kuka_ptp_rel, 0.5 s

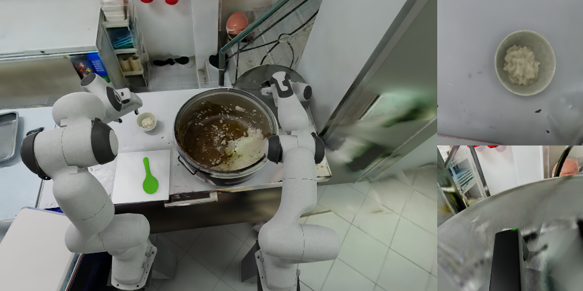R joints -2 72 -3 -50 71 147 -33, 878 -323 364, 64 46 -62, 44 -88 -19, 21. L joints 9 13 4 -124 -25 137 52, 560 400 471, 11 -25 -96, 39 -88 27, 76. Camera -165 -37 1478, 50 0 -86, 4 -100 2

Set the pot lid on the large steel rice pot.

R: PTP_REL {A1 -0.94, A2 -7.89, A3 1.95, A4 -7.68, A5 -0.31, A6 -0.44, A7 -16.97}
R: GRIP(0.0)
L: GRIP(77.5)
